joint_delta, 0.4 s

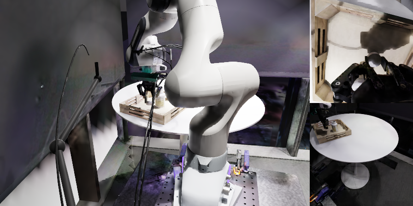R joints 33 34 2 -108 1 140 37, 521 356 53, -1 0 -100, 5 100 0, 38. Camera -625 -44 544, 88 28 -38, 31 -95 0

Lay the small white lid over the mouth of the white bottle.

R475440499542502400473462
